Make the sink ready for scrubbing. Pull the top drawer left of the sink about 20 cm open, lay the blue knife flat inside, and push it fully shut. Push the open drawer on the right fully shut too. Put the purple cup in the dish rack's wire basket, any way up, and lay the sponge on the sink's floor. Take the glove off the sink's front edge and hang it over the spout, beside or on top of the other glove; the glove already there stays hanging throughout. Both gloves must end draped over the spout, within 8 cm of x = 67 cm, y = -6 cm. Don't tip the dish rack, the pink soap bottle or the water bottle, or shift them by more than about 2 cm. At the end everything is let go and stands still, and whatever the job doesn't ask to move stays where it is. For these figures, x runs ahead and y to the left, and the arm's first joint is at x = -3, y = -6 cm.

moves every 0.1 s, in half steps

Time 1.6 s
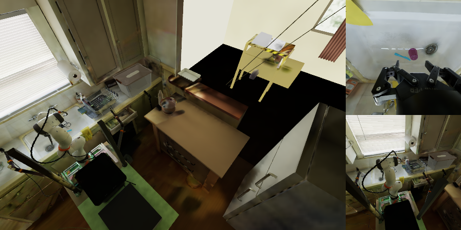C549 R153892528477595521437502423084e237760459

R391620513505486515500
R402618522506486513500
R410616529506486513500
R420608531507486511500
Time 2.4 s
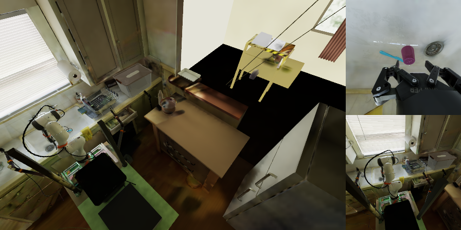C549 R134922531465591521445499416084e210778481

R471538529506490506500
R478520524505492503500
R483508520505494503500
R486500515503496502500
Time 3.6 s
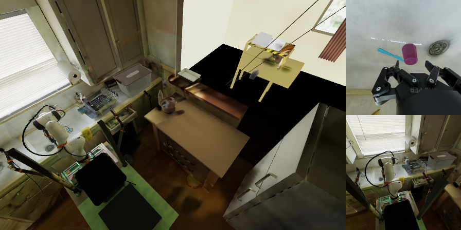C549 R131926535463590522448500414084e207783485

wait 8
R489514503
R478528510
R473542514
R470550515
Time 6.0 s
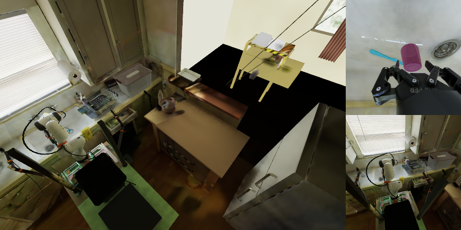C549 R125937538462590521449499414084e200794490

R498504503
R499504502
hold
hold
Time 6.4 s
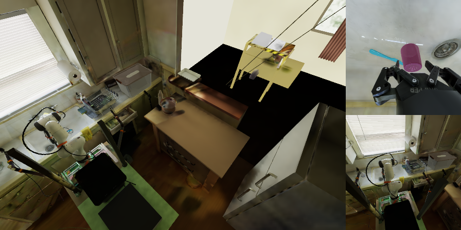C549 R124938538463590522449500414084e199794490

hold
hold
hold
hold
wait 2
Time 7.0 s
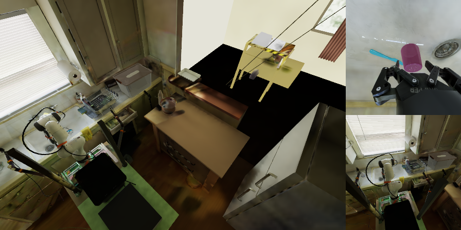C549 R124938538463590522448500414084e199795489

R500498500500500500460
R500500500500500500460
R500500500500500500460
R500500500500500500460
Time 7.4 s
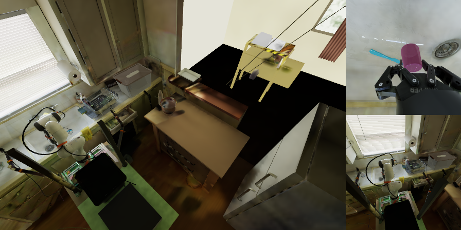C549 R124938538463590523448500414063e199795489

R500500500500500500460
R500500500500500500460
R500500500500500500460
R500500500500500500460
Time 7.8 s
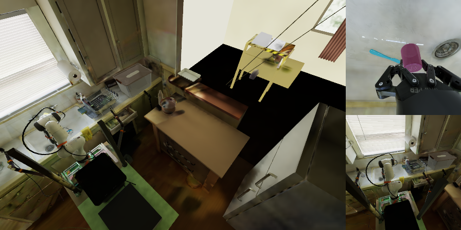C549 R124938538463590523448500415062e199794489

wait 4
R508482495
R515464491
R532440489
R549420488
R574412498498508496490
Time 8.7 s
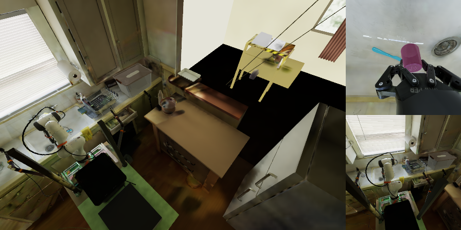C549 R126933539462589524447500415062e202791488

R591414504494514494490
R610420516492522490490
R623426521488526488490
R637424529487532487490
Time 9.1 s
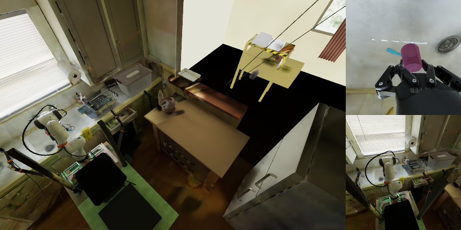C549 R138923545466590526440501420062e211781486

R650418535485536486490
R656412539485540486490
R659406539484542488490
R655400538484544488490
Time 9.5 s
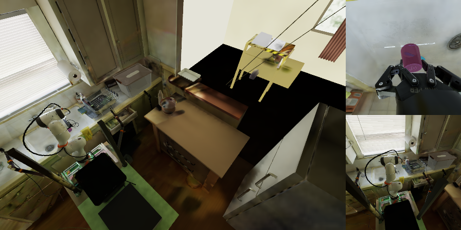C549 R158913556476593527426501432062e223772483

R650394538484544488490
R640388539489524491490
R630382540491508495490
R620376541494486499490
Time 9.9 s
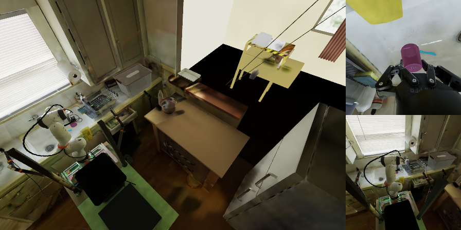C549 R178897567482595526419501442062e235765475

R613374541497472501490
R601366545499464502490
R592360549501460503490
R586358555500458504490
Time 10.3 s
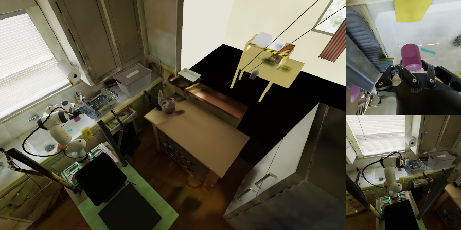C549 R193879576477594524429500430062e243761466

R584358558500458504490
R585358561500458504490
R585360564500458504490
R586370566499458506490
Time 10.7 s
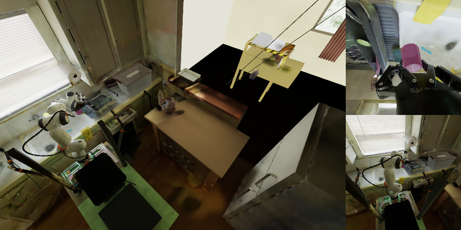C549 R205858586470593520445500417062e247760463

R587380569497460505490
R586404571497462505490
R584428574498464503490
R581454575498468503490
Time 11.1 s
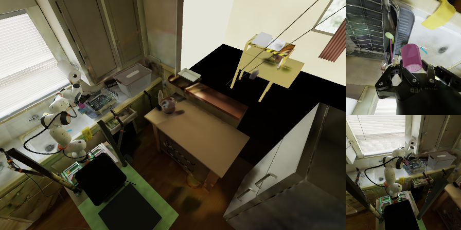C549 R217843595465592516459500409062e249760466

R581472575496470502490
R580486572496472502490
R583492572496472502490
R586498571496474502490
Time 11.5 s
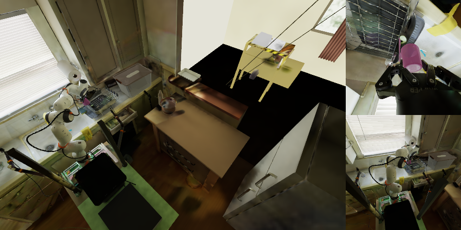C549 R230839605461591511474501403062e250765479

R587502569496474502490
R587506569496476502490
R585508568496476502490
R582516566496476502490
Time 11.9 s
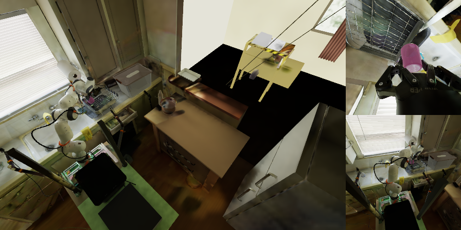C549 R241840614458591507486501401062e253771491

R579522562496476502490
R572538555496480502490
R564552548496482502490
R548576536495488501490
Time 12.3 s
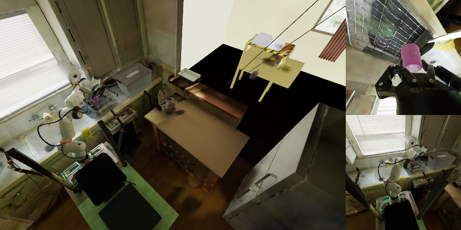C549 R250847622457590503496502400062e256780502

R534592525495494501490
R520600512
R514600508
R511588505
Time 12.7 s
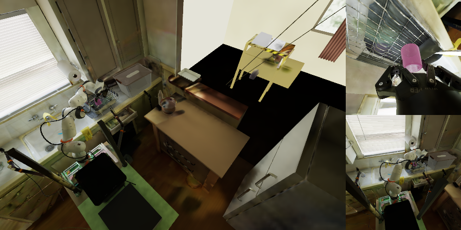C549 R253862625457590500499500400062e257787508

R510578499
R510558495
R511542493
R510522492
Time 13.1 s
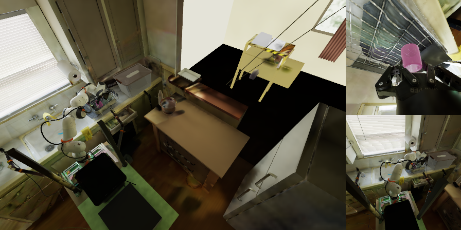C549 R253872625457590500499499400062e257789510

R510510492
R510502492
R510500492
R510500492
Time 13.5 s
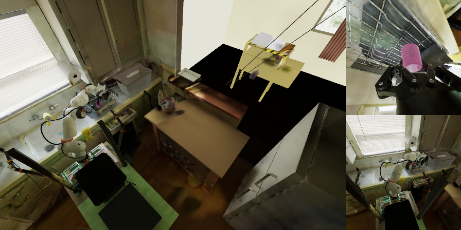C549 R253873625457590500499500400062e257789510

R508500491
R505498491
R502496492
R500494493
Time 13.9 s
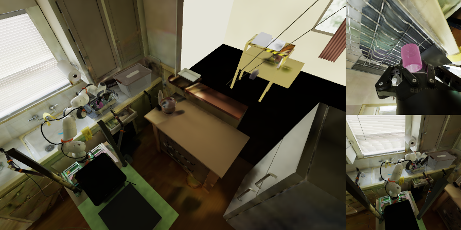C549 R254873625456590500498499400062e258789510

R499494495
R499496497
hold
hold
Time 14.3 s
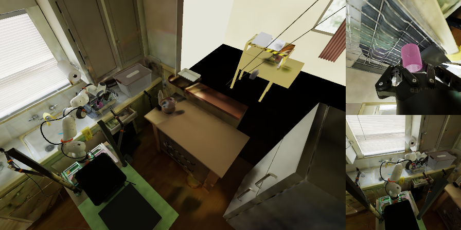C549 R254872624456590501498500400062e258788509

R502504501
R502504501
R502502501
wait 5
R501512503
R501522503
R501528503
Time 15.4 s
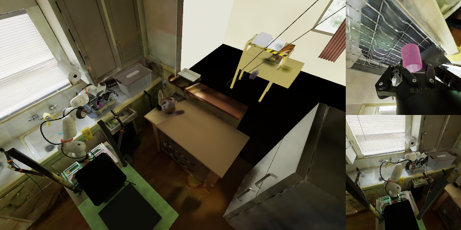C549 R254873624456590500498500400062e258788509

R499526502
R499526502
R499524502
R501524503
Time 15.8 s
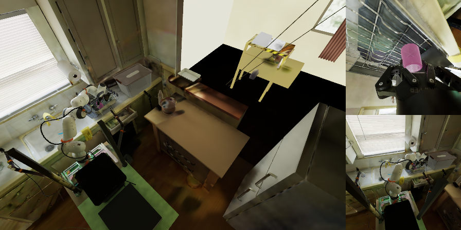C549 R254876624456590500497499400062e258789509

R501526503
R501526503
R500520504
R500514504
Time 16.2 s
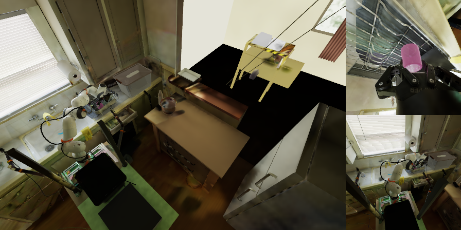C549 R254878624457590500497499400062e258789510

R500508504502496501514
R501506503502496501513
R501506503502496501513
R501506503502498501507
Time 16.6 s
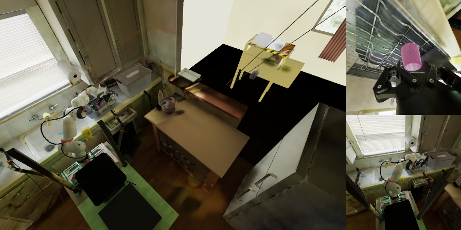C549 R254879624457590500498499400075e258789510

R501506503
R500504504
hold
hold
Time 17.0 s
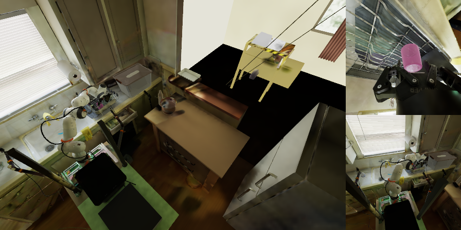C549 R254880624457590500498499400075e258790510

R498498503
R498496503
R499496502
R499496502
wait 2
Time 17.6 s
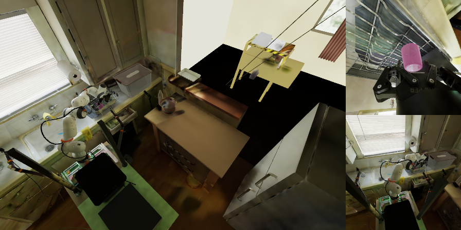C549 R254879624456590500498500400075e258790510

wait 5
R504482500501504498500
R507462500501506498500
R510434499502512497500
R510410495501518494500
R505396489501522494500
